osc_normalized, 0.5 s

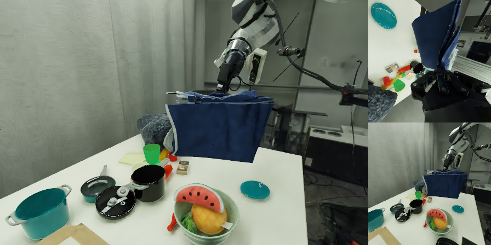R 584 -96 347, 3 77 -64, -20 63 75, 9. Camera 376 442 449, 50 -80 -32, -85 -53 -1

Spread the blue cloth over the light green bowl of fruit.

[0.000, 0.000, 0.000, 0.000, 0.000, 0.000, 1.00]
